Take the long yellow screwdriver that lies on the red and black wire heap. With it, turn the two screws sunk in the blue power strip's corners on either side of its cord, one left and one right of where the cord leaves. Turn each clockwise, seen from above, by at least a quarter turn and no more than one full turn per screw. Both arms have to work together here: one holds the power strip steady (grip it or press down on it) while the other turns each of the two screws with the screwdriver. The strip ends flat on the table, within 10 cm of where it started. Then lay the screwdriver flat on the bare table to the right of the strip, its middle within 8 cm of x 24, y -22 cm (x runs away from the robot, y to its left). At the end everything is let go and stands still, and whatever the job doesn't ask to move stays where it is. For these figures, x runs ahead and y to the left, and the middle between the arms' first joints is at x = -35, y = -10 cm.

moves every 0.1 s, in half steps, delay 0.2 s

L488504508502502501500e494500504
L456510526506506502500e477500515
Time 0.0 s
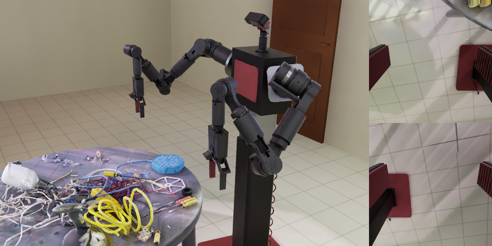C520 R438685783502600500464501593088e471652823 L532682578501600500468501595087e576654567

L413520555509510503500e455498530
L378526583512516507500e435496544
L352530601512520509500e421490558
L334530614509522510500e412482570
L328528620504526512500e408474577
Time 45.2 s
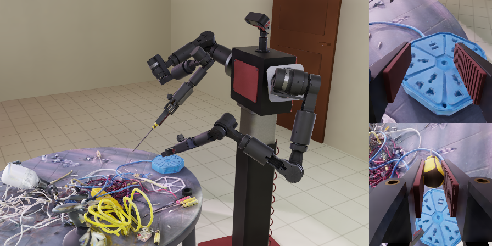C520 R469661691435570471511547588017e471622767 L481687664444552564576500565048e604672587

R483518511505482517490
R483516511505484517490
R483520511505482517490
R483520511505482517490e473472533
R488512508503490510490e479466516
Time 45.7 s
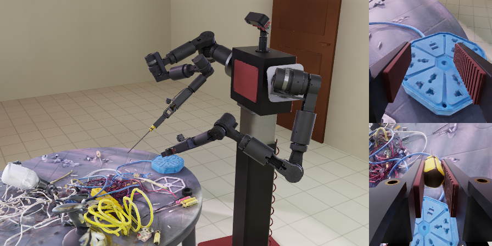C520 R465665693431562462490544589017e465620775 L481687664444552564576500565048e604672587

R486510510505490510490
R484514509503484514490
R483518511505482515490
R488514510505490510490e485462512
R485510507505490510490
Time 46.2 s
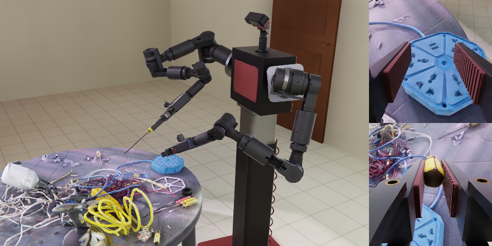C520 R462670695430555455473539588017e460615781 L481687664444552564576500565048e604672587

R483514506503484514490
R479518511503484514490e485446512
R482512508504486512490
R482510508504488512490
R479514509504486512490
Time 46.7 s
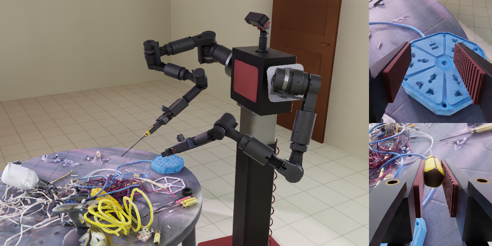C520 R458675698430550448459532585017e457605785 L481687664444552564576500565048e604672587

R477516511503486514490
R479514509503488514490
R481516510504488512490e495474507
R478516509504486512490e495468507
R476514508506486513490
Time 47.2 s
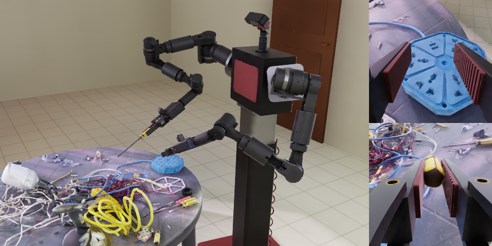C520 R454678699432543441446525580017e454601789 L481687664444552564576500565048e604672587

R478514509504486512490
R485508507502492507490
R485510507502492507490e499484497
R481512506502488511490e500482496
R478514509505488515490
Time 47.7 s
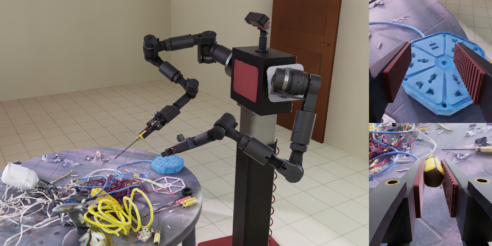C520 R448682702435539435435517574017e453596793 L481687664444552564576500565048e604672587

R478516509504488512490
R485512505504490508490
R487514506502492507490
R485520505502492507490
R484526509504492508490e501502492
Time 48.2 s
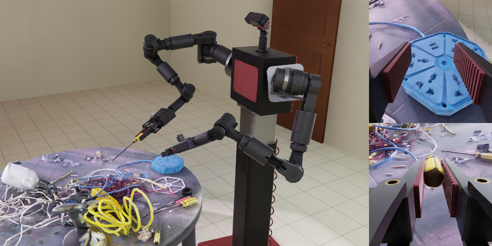C520 R444685703439535429427509568017e452594794 L481687664444552564576500565048e604672587

R485524507503492510490e502502488
R485522505503490510490
R488522504502492507490
R490514505502496505490
R495512502
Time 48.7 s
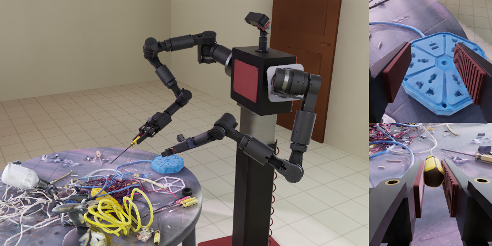C520 R440690704442532425421502561017e452595794 L481687664444552564576500565048e604672587

R500516500
R500520500
R500518500
R498516499
R500514500
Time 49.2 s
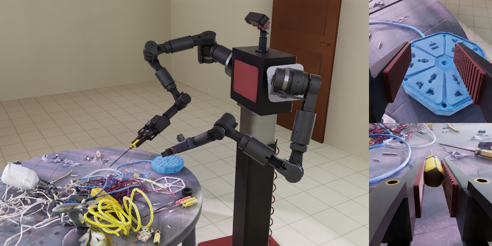C520 R439694705443531424420500561017e453598794 L481687664444552564576500565048e604672587

R500512500e505506487
R500512500e505504487
R500512500
R499510502
R499510502
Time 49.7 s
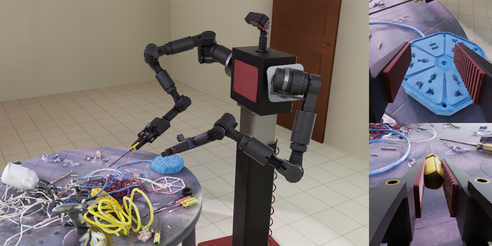C520 R439698704443531424420500561017e453601792 L481687664444552564576500565048e604672587

R500508500
R500508500
R500508500
R500506500
R500504500
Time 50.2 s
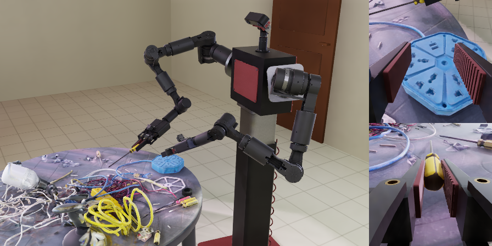C520 R439700705443531424420500561017e454602791 L481687664444552564576500565048e604672587

R499506502
R500506500
R500506500
R500506500
R500504500
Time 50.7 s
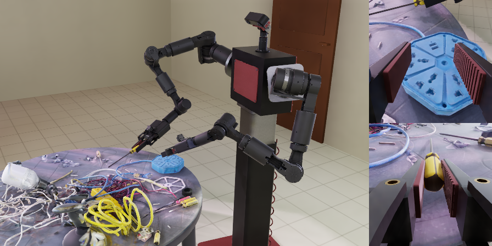C520 R439701705443531424420500560017e454604791 L481687664444552564576500565048e604672587

R500504500
R500506500
R500506500500498500490
R499504502
Re503498491
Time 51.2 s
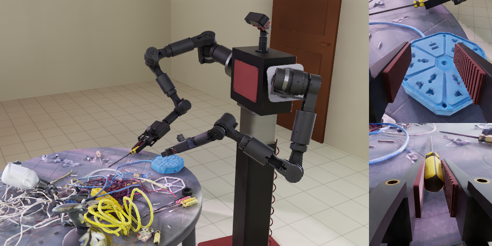C520 R439702705443531424420500560017e454605791 L481687664444552564576500565048e604672587

Re504498489
hold
hold
hold
hold
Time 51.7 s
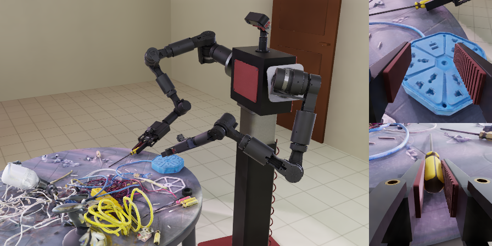C520 R439703705443532424420501560017e454605790 L481687664444552564576500565048e604672587

R500502500
R500504500
R500506500
R500506500
R500506500
R500506500
R500506500
R500506500
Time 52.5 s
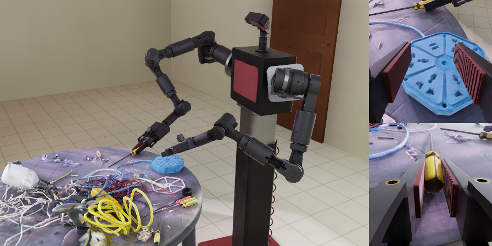C520 R439704705443531424420500560017e455605790 L481687664444552564576500565048e604672587

R500504500
R502506501
R500506500
R500506500
R500500500
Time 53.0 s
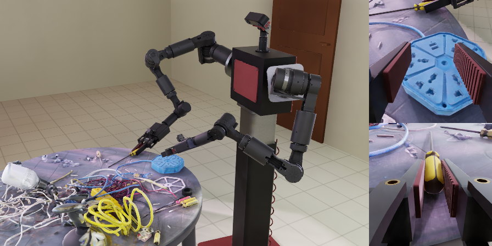C520 R439705705443531424420500560017e455606790 L481687664444552564576500565048e604672587

hold
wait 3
R500500500
R500500500500500500526
R500500500500500500526
R500502500500500500523
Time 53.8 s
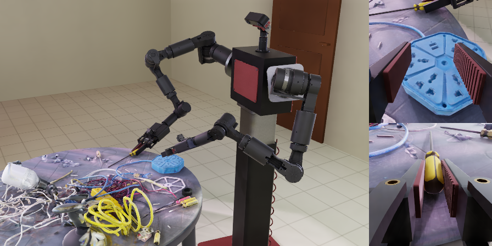C520 R439705704443531424420500560018e455606790 L481687664444552564576500565048e604672587

R500500500500500500507
hold
hold
hold
R507466509
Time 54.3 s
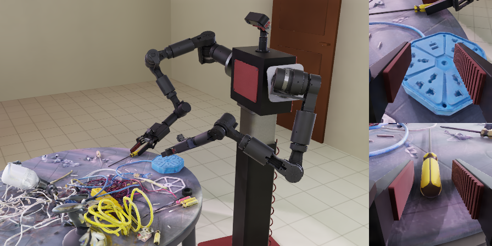C520 R439705704443531424420500560042e455606790 L481687664444552564576500565048e604672587

R514432520
R515418523
R516418521
R508452512
R501484503
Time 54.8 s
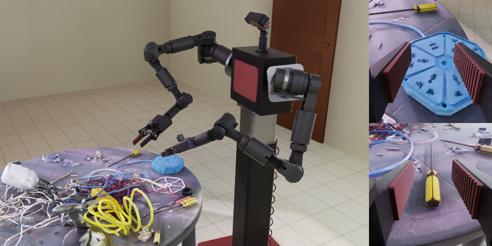C520 R442693708444532424420501560042e453597792 L481687664444552564576500565048e604672587

hold
hold
hold
hold
hold
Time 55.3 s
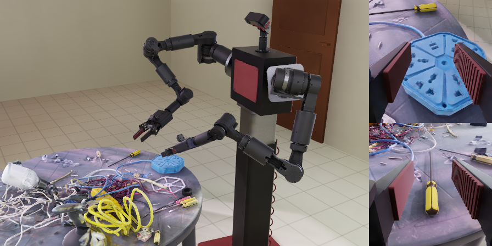C520 R442688709443531424420501560042e452593793 L481687664444552564576500565048e604672587

hold
hold
hold
hold
hold
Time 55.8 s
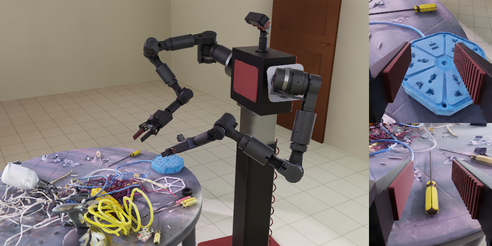C520 R442688709443531424420501560042e452593793 L481687664444552564576500565048e604672587

hold
hold
hold
hold
hold
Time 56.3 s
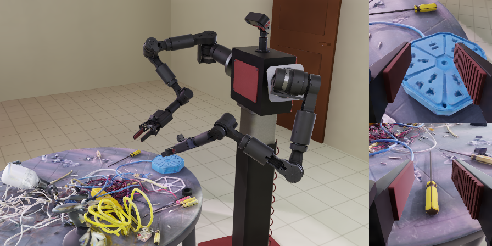C520 R442688709443531424420501560042e452593793 L481687664444552564576500565048e604672587

done
